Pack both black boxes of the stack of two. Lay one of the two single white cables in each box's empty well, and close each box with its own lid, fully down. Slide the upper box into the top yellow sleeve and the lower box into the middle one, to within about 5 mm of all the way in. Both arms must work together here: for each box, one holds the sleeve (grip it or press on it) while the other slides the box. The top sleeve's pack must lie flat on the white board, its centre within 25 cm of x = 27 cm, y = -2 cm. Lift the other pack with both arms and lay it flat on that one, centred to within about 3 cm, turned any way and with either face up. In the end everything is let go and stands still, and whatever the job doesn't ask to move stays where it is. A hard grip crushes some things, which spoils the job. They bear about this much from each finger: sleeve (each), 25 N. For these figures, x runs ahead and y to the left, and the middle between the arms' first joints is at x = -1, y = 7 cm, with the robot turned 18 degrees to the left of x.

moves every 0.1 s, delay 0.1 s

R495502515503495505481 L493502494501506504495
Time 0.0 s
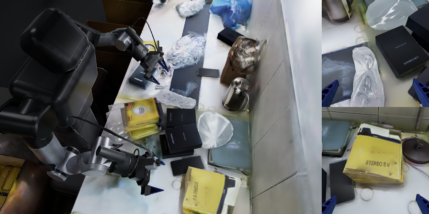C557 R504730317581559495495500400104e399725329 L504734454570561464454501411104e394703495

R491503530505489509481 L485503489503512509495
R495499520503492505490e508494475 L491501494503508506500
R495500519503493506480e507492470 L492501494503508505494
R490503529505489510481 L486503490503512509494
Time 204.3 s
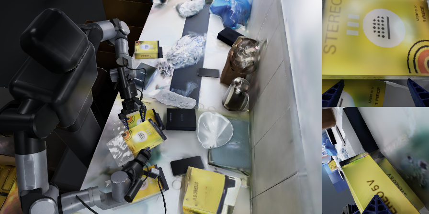C557 R486759360541550576454583469000e399703288 L467759388521569431418474449089e440697498

R499497472501505500500 L507497471500505499500e516517476
R499498479501503500500 L506496477499504499500e510513482
R499499479500503500500 L506497477499503499500
R499498472500504500500 L507498470499504499500
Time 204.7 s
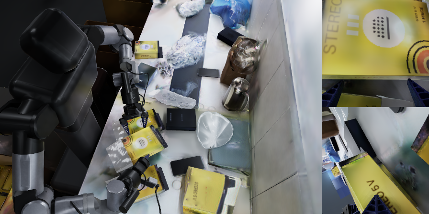C557 R486758350546550574453584472000e396701286 L469759379517569430415474454089e445702490

R498500479 L505497477499503499500
R498501479501502500500 L504498477499502499500
R498500472501502500500 L504500469499503500500
R498501479 L504499477
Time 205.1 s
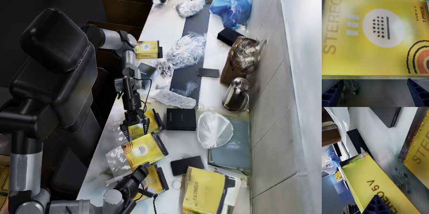C557 R486759339549550571451584475000e393700285 L470759368514569429413474458089e450706482

R498501480500501500500 L504499477499502499500
R497501473501502500500 L503501470500503500500
R498501480 L503499477
R498501480500501500500 L504500477499502499500
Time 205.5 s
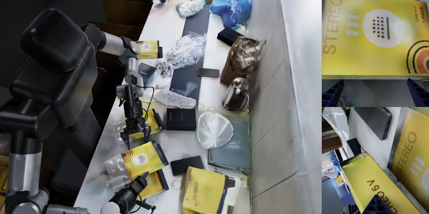C557 R486759330551550570450584476000e393699284 L471760360511569429412474460089e454708473

R497501473500501500500 L503502469499503499500
R498500480e500503502 L503499477
R499500480501501500500e502504503 L504499477499502499500
R499500476502502500500 L504501472
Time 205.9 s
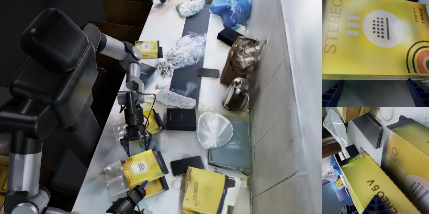C557 R485760320553551568450583477000e393699284 L471761350509569428411474464089e457710464

R499500480 L504499477499501500500e501505478
R500501485500501500500 L504501482500501500500
R500501485 L504502481499501500500
R499502485501501499500 L504502482
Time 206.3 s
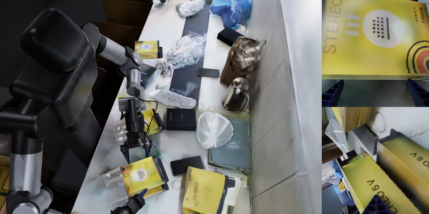C557 R485761311554551567449583479000e395699284 L472762342507569428410474466089e458711456

R500501491 L503501487
R500504497 L503505493
R500506500 L503507496
R500507502 L502507497500501499500
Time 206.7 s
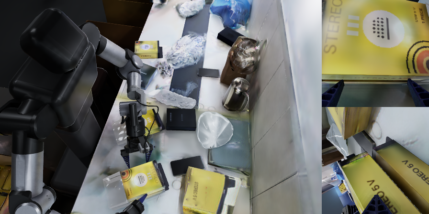C557 R485763307556550566449584480000e397699285 L472763338507569428409474467089e458712452

R500503502 L502504498
R500502503 L502503499
R499503503 L501503498
R499505503 L501504499
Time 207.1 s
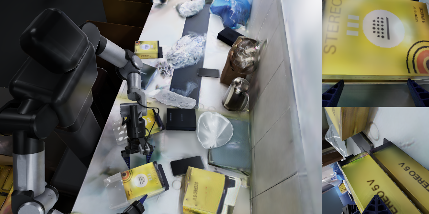C557 R485765307556550566449584480000e398700285 L473766338506569428409475467089e458712451

R499505503 L501504499
R500505503 L501505499
R499503503 L501503499
R499500504
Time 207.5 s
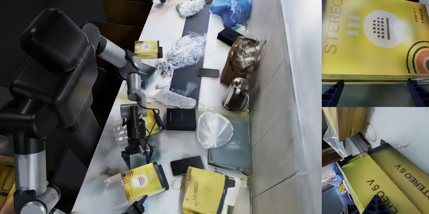C557 R485767307556550566449584480000e399701286 L473767337506569428409474467089e458712451

R499500504
R499500504
R499500504
R499500504
R499500504
R499500504
R499500504
R499500504
R499500504
R499500504
R499500504
R499500504
R501500498500499500514 L498500505
R503500492500499500505 L496500512
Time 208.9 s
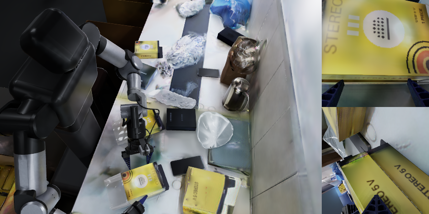C557 R484767307555550567449584480003e400701286 L472767338507569427409475468089e458712453

R506494487500500500512 L494489518
R509488483499501500508 L494479523
R507490488499501499507 L496484514
R506489490499501499523 L496483512
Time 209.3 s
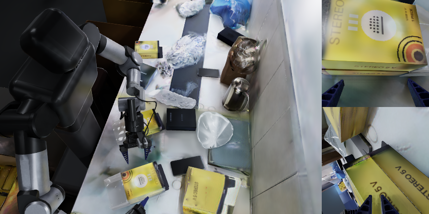C557 R486765304554550567449583479014e404699286 L470761343507568427409475468089e458711458

R504487491500501500523 L496479515
R505486490500501499512 L497477515
R505490493 L498487510e498499508
R505488492499501499522 L500496505e497502503
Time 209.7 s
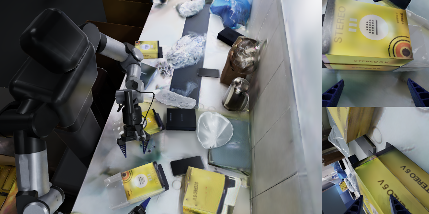C557 R486761301554550568448583480036e404698284 L469753348507568427409475468089e459709462

R505485491499501499522 L499502503
R505485491499501499512 L499503502
R503492493 L499503502
R503493494500500499523 L500503502
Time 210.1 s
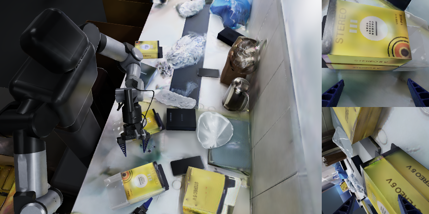C557 R487757299555550567449583480057e404696283 L469752348507568427409475468089e458710463

R504492494500500499523 L500503502
R505491494499501499512 L500502502
R504493494 L500502502
R503494494
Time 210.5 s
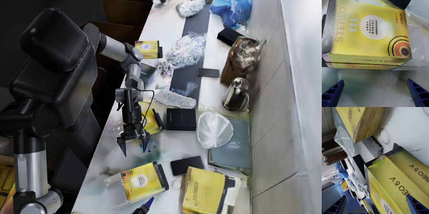C557 R488754298554550567449583479079e404694282 L469752348507568427409474468089e458710463

R503494494
R503493494
R504494495
R504495496
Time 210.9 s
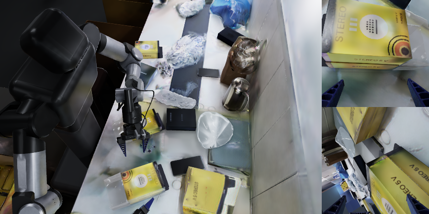C557 R488753297554550567449583480080e404694282 L469752349507568427409474468089e458710463

R503496496
R503497496
R503497497
R503498497
R502498497
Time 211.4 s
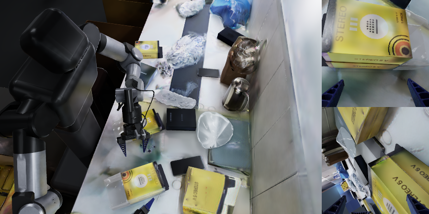C557 R488753297555550567449583480079e404693281 L469752349507568427409474468089e458710463

R502499498
hold
hold
hold
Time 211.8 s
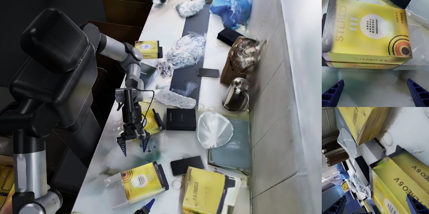C557 R489752296555550567449584480079e404693281 L469752349507568427409474468089e458710463

hold
hold
hold
hold
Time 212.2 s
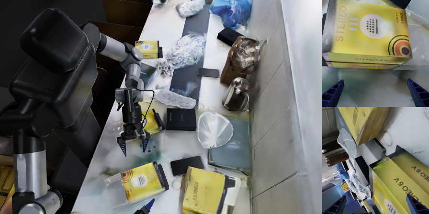C557 R489752296555550567449584480079e404693281 L469752349507568427409474468089e458710463

hold
hold
hold
hold
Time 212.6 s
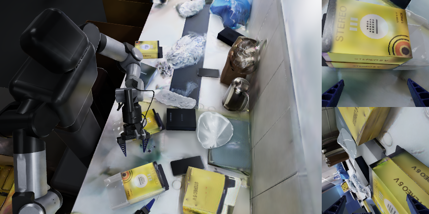C557 R489752296555550567449584480079e404693281 L469752349507568427409474468089e458710463

hold
hold
hold
hold
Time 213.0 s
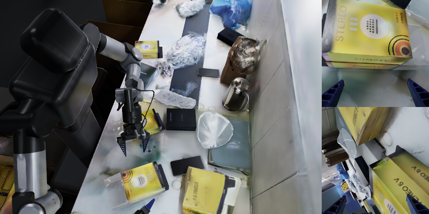C557 R489752296555550567449584480079e404693281 L469752349507568427409474468089e458710463

done
